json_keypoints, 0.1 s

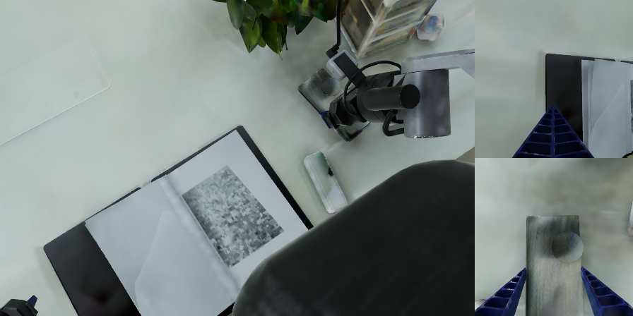R 349 -348 49, 49 5 -87, 12 -99 1, 76. L 320 346 111, 43 -29 -86, 3 -94 34, 0. Camera 151 29 896, 24 -15 -96, -54 -84 0
{"right": {"points": [289.9, -354.4, 152.8, 343.8, -300.5, 48.4, 354.9, -395.6, 49.0]}, "left": {"points": [268.9, 380.7, 214.0, 320.7, 336.4, 114.7, 320.0, 355.2, 108.0]}}

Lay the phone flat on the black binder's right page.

{"right": {"points": [254.6, -329.0, 179.9, 311.0, -294.1, 76.2, 317.4, -348.6, 75.9]}, "left": {"points": [268.6, 380.5, 213.9, 320.5, 336.4, 114.6, 319.8, 355.2, 107.9]}}
